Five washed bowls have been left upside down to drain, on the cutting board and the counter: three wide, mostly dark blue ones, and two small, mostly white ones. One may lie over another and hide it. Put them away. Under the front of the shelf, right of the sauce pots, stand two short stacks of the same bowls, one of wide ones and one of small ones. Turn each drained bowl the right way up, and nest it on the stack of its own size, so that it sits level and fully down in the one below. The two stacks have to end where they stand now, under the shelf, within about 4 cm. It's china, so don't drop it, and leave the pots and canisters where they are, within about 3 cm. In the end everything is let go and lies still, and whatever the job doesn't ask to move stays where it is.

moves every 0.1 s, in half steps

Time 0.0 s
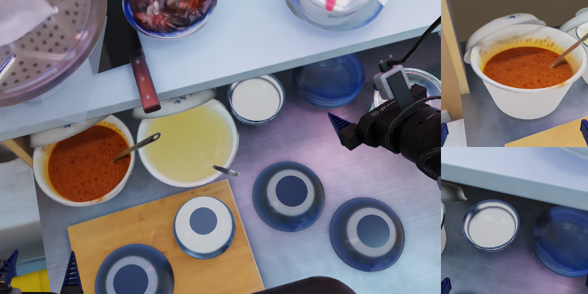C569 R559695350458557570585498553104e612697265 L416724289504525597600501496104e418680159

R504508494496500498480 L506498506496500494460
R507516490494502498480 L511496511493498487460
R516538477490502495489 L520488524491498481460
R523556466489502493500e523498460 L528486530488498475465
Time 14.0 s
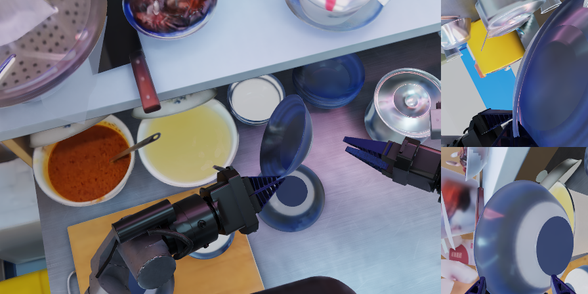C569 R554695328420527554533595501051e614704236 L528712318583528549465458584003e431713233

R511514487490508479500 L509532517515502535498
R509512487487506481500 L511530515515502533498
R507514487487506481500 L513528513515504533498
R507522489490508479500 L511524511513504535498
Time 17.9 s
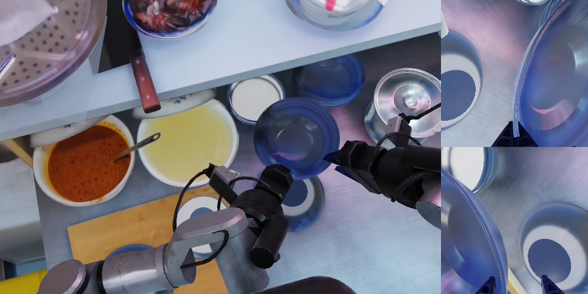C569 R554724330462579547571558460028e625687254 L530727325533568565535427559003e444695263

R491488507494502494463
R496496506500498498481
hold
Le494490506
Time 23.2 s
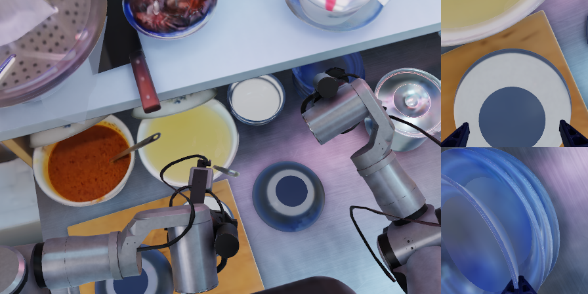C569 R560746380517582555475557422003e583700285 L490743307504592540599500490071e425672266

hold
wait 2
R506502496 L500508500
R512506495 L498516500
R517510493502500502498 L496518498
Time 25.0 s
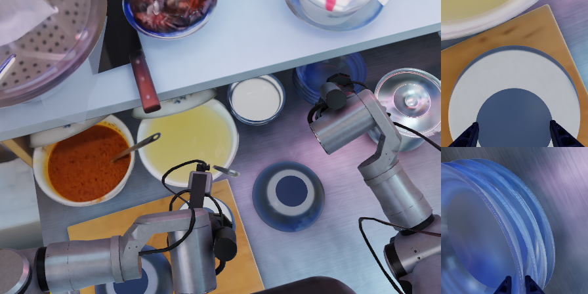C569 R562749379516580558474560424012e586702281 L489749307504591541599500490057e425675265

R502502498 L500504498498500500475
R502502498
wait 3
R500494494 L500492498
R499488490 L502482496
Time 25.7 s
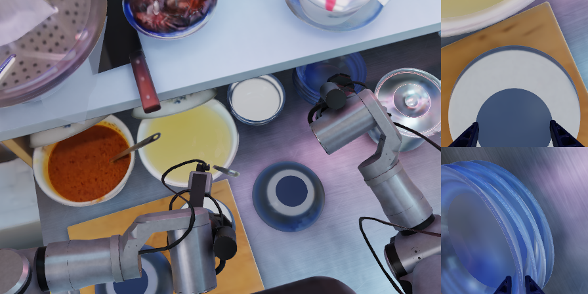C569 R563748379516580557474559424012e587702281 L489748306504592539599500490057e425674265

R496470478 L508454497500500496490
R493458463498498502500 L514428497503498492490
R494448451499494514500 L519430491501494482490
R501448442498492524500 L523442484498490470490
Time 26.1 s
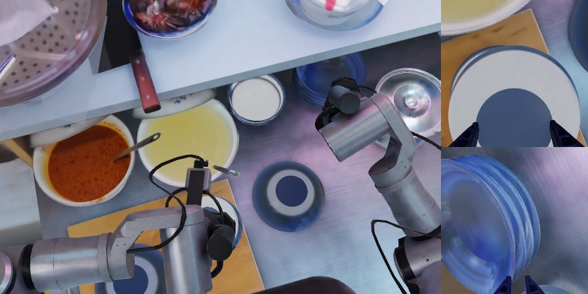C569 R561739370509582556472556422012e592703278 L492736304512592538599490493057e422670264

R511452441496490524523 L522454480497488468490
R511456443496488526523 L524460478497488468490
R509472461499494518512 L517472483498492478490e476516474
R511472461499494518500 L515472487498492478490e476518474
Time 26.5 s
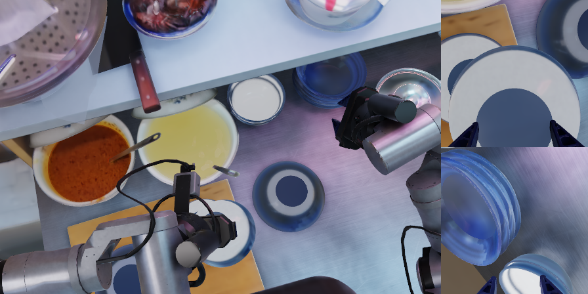C569 R562731360491584554469549419035e600703271 L496729299527589537596470502057e415671259

R504464446496490526500 L521466484496490470490
R513472461497494518500 L515472487500492478490
R511472461497494518500e541486469 L517472491500492478490
R508464448496490524500e549484460 L525464492496490470490
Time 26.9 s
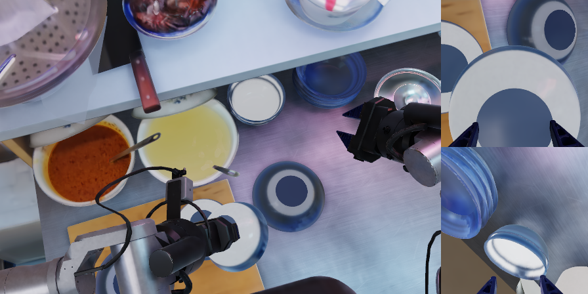C569 R563724350473582550467541415035e607702264 L500724296541583537588453509057e410673253

R513472461499494516500 L516472495498492478490
R511472461499494518500 L518472501498492478490
R506464448496490524500 L526466504496488472490
R511474461497494518500e531486464 L518472505498490478490
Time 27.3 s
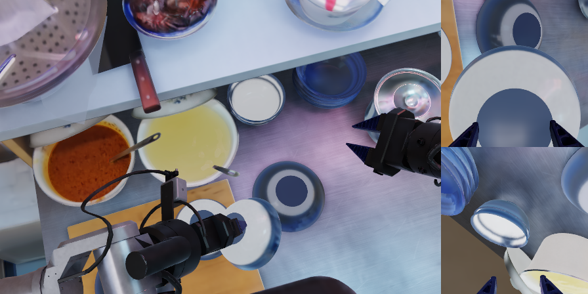C569 R564717340458578546466534412035e612702257 L505718296552576538577439516057e407676248

R509474461497494518500e533484460 L517474507500492478490
R510468447494492524500 L523468512498488472490
R511474461497494518500 L517474511498492478490
R511474463497494518500 L519474514498492478490
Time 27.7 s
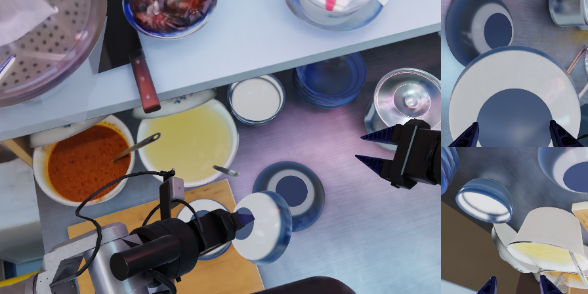C569 R565711331445572541467527409035e616700250 L509713298562567541564427522057e406679245

R508464448496492526500e522488456 L522470522496488470490
R509474461496496520500e526482456 L519476518498492476490
R511478461497494518500 L517478519498490478490
R506464448496490524500 L526470524496488472490
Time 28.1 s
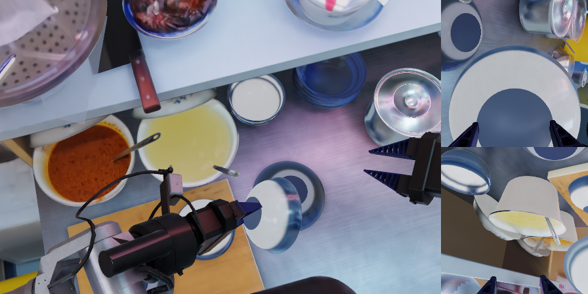C569 R566703321431563535469519407035e619698243 L513708302571556544548417529057e406684242

R509474463497496518500 L519478520498492478490
R503474462497494518500e515486463 L518480521498492478490e515538485
R496464446494490526500e516484455 L524474526496488470490e521548484
R501476460495494518500 L519478520498490476490
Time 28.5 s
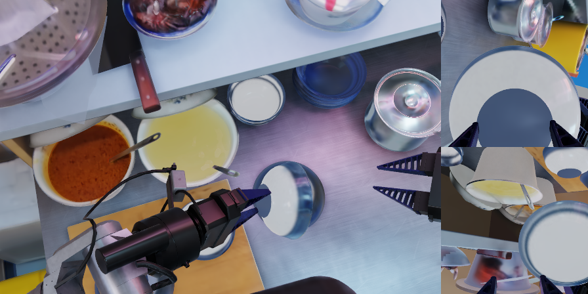C569 R566697312420552529473512405035e620697237 L518704306577543547530411534057e410692239

R489478463496494520500 L516480521498490476490
R474468454496490528500 L526470530497488468490
R463476465494488532500e492508473 L526474528495486463490
R454486478494488532500e491510483 L522476524495486463490
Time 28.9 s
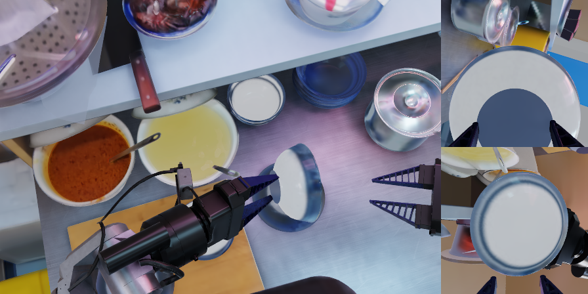C569 R560691304409535521478504402035e618700234 L523699311580527553506408538057e415700236

R455500488492488531500 L519482520496488470490
R458500497494488532500 L517484519498490476490
R464498499496488532500 L513484515499494486490
R468498499495488534500 L511484513
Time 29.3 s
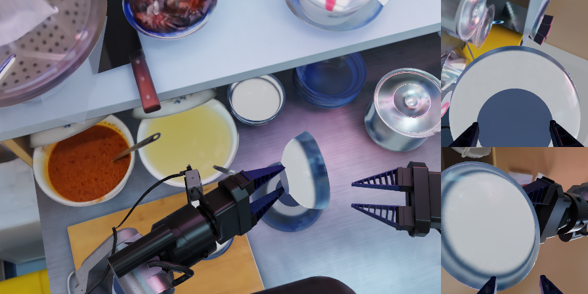C569 R552690303402514512487496401035e613705235 L526696314580517557491409540057e421707234

R474500500494490528500e485512507 L509484513
R478500500494492520500e496504504 L507484511
R484504501497496508500 L505486510
R484500501 L505486510
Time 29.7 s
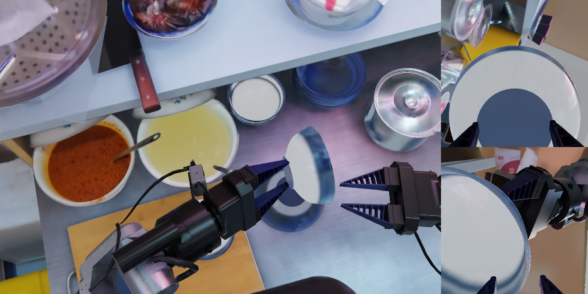C569 R548690303400503507493492401035e611707237 L528694315580517557491409540057e423707236

R486500501 L505486510
R486502499 L507486509
R488502501 L505486508
R488502501 L504488506
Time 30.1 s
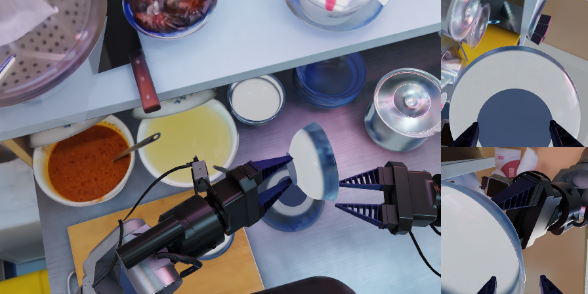C569 R545690303400503507493493401035e610708237 L529693316580517557491409540057e424707238

R488500501e504498494 L500492506
R488500499e504496494 L500492504
R492502497 L500492502
R494502500 L500492502
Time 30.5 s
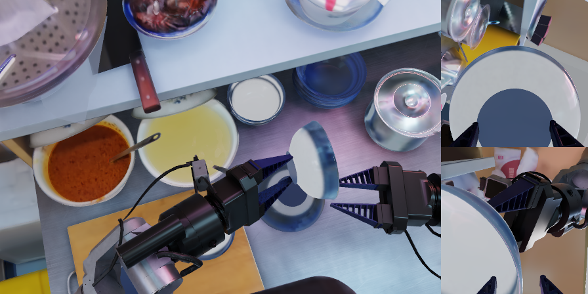C569 R543690304400503507493493401035e610707236 L529693317580517557491409540057e425707238

R496502500 L500492502
L500494502
hold
hold
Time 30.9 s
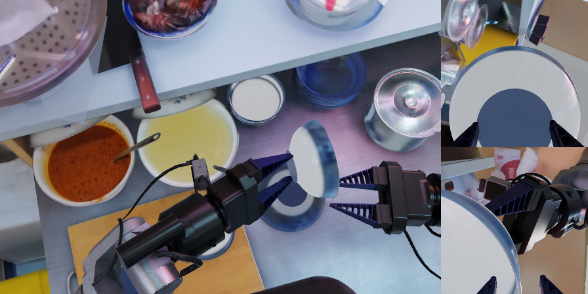C569 R543690304400503507493493401035e610707236 L529692317580516558490409539057e425707238

hold
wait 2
R502500500498502500479
R502500500496502500479
R502500500498500500474
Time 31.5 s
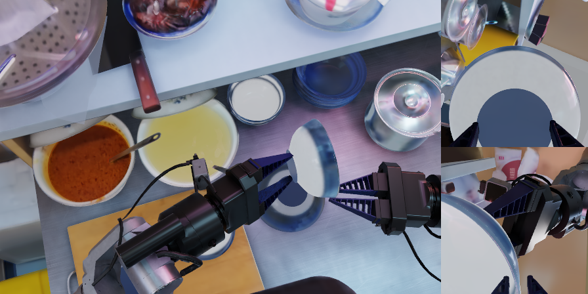C569 R543691304400503508492491401010e610707236 L529692317580516558490409539057e425707238

R502498500500500500484
hold
hold
L498500500500500500516
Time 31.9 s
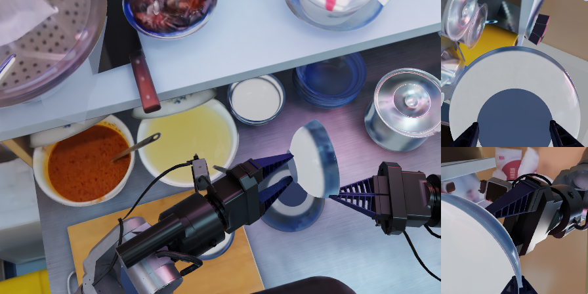C569 R543690304400503508492492401003e610707236 L529692317580516557490409539057e425707238

L498500500500500500516
R506502502 L492502497500500502512
R510502505500500498498 L486506495
R513516517503500488498 L481510488
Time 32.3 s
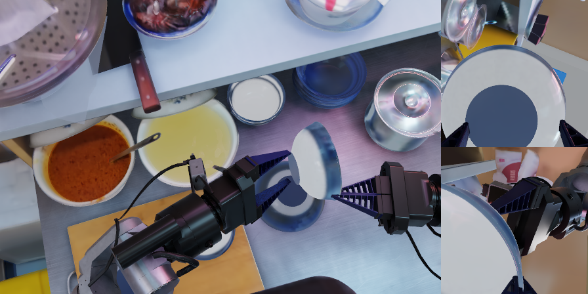C569 R545692304400506508492491401002e611706237 L528691316580516558490408538071e423706238

R514530527508500479498 L477518484
R513544535512498471498 L478528476497504510500
R511554539513498467498 L478534472497508518500
R509556541513498467498 L480538468496510528500
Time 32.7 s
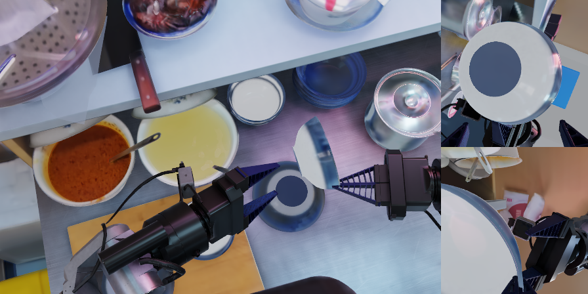C569 R548702311404527508492501400002e615702244 L523697312580524555500408540071e416702235

R507556541513498465498 L479542466497512534500
R507554541513498465498 L481540464497514534500
R507552541513498467498 L479542466497514536500
R505554542513498467498 L478542468497514536500
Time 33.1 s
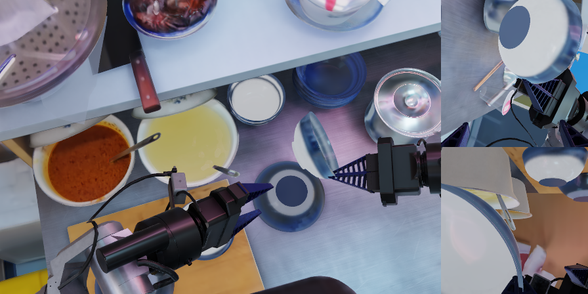C569 R550715320415551510495512401002e618697251 L518705305576545547527412540071e411693239

R503554542513498465498 L476544472497514536500
R499552544513498465498 L474548476495514536500
R496550546513498467498 L473548482495514536500
R488546549513498467498 L471548490497512536500
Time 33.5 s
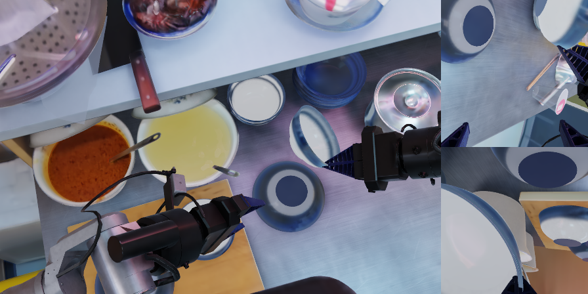C569 R551727330431571515500521402002e618694259 L513714301566564539552423537071e409685245

R484544553512498469498 L471546492497512534500e510480529
R485522533510496481498 L480532494496508522500e509492517
R481518535505498484498 L484528497497506518500
R476526552508498479498 L478536496496508524500
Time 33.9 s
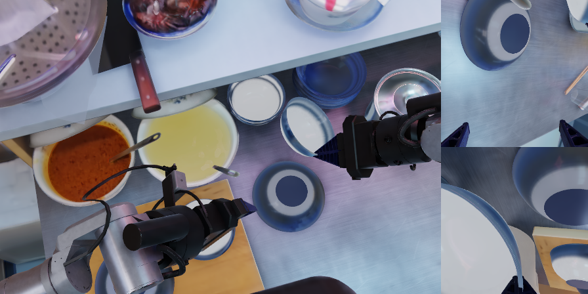C569 R548734338444581519506526404002e615692267 L508720301556576534568435534071e411682250

R472522550510498481498 L482532497496508524500
R466514550508498481498 L482532499498508524500
R460512555508498479498 L478536500498510526500
R458506551508498481498 L478534502496510524500
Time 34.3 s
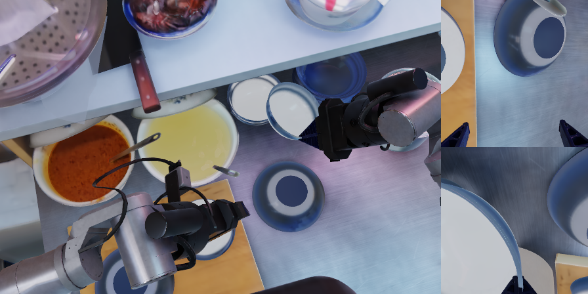C569 R541737349457587523511530405002e607690279 L504726301544585530580448529071e415679255

R458506549508498479498 L478534504496508524500
R456506555510498475498 L473540506496510530500
R463502539507498483498 L480532502496508522500
R467504534507498483498 L478532504498508524500
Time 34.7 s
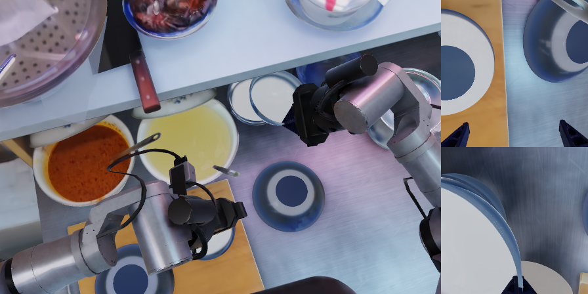C569 R535739358472592528516533407002e596687289 L500733303531592526590463524071e420676261

R469510542510498477498 L469542506497512534500
R461506537507496483498 L473540506497512536500
R469508532505498488498 L473536506497512536500
R480514525503500488498 L478530504495512534500
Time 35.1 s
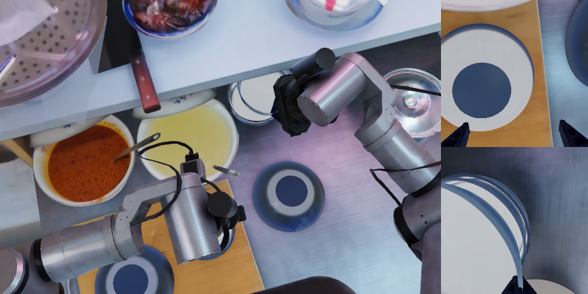C569 R529741365483593532522535409002e586685294 L495740304509597523598487516071e428674267

R482514519503498490498 L478526504496510532500
R487514515505498490498 L482522505498506522500
R489514513505500490498 L484520503499502510500
R489512507504500494498 L486518501
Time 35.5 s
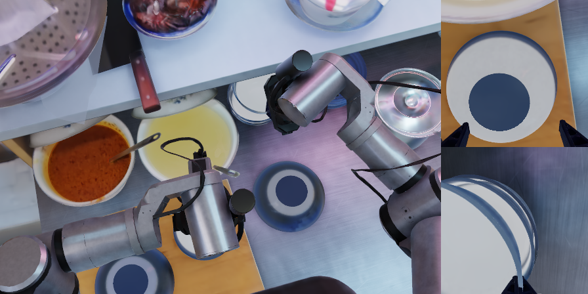C569 R527745368489594534524535410002e580685296 L493743306499597522599499512071e433673270

R491508507504498496498 L488516499e494490502
R494510506 L486516499e494486502
R494510504 L486512501
R496504504 L490508497
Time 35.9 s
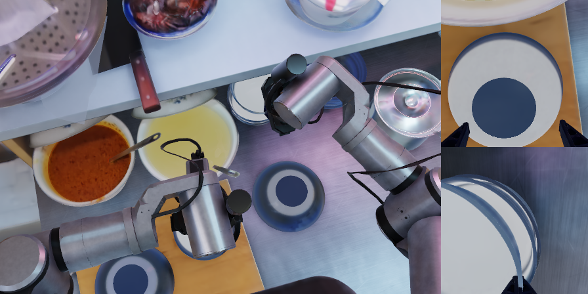C569 R526747368490593534525536410002e579685296 L491745306498597522599499512071e432672270

R496506504 L490510499
R496508502 L488512499
R498506502 L488512497
R498504502 L490510497
